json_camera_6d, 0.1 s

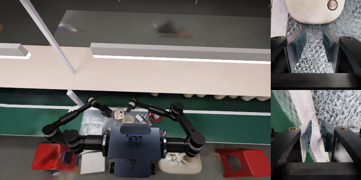R -91 230 1450, -24 42 87, -25 84 -48, 16. L -269 280 1413, 23 43 87, 18 86 -47, 29. Camera 1422, 2 -48 -88
{"right": {"position": [-0.091, 0.230, 1.450], "rotation": [0.938, 0.331, 0.102, -0.246, 0.844, -0.476], "gripper": 0.016}, "left": {"position": [-0.269, 0.280, 1.413], "rotation": [0.956, -0.266, -0.126, 0.177, 0.863, -0.473], "gripper": 0.029}}

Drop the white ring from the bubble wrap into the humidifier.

{"right": {"position": [-0.087, 0.230, 1.395], "rotation": [0.973, 0.185, 0.136, -0.098, 0.871, -0.481], "gripper": 0.014}, "left": {"position": [-0.269, 0.280, 1.413], "rotation": [0.956, -0.266, -0.127, 0.178, 0.863, -0.473], "gripper": 0.030}}
